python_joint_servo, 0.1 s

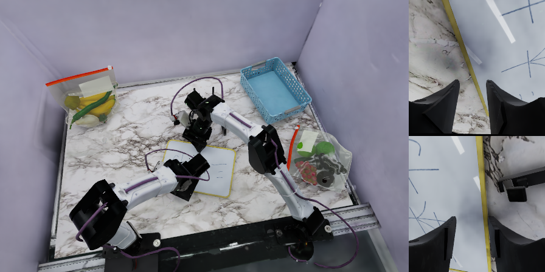R joints 38 147 134 -67 -21 -27, 366 43 25, -11 39 -91, 91 -34 -25, 45. L joints -52 89 51 -47 -13 -112, 178 92 33, 23 8 -97, 85 -50 16, 40. Camera -105 48 971, 48 -3 -88, -8 -100 -1
right.servo_j([0.661, 2.566, 2.339, -1.164, -0.374, -0.473])
right.gripper.move(0.045)
left.servo_j([-0.913, 1.546, 0.887, -0.825, -0.232, -1.963])
left.gripper.move(0.040)

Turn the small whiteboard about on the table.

right.servo_j([0.661, 2.557, 2.320, -1.135, -0.339, -0.470])
right.gripper.move(0.044)
left.servo_j([-0.913, 1.566, 0.866, -0.754, -0.232, -1.964])
